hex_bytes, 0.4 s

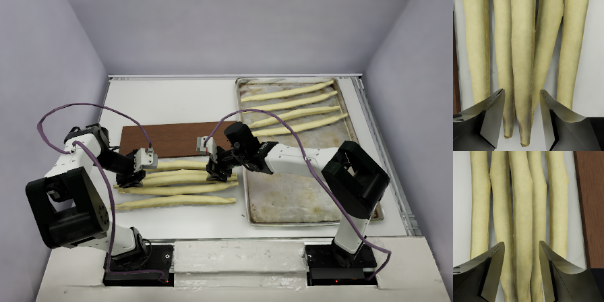R -55 774 364, -84 54 0, 0 0 100, 42. L -277 781 346, 56 82 9, 17 0 -99, 43. Camera 859, 1 87 50, 100 -1 0

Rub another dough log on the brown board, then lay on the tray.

75780D86C8027F78027DE7948058A97FB8077FF7DB
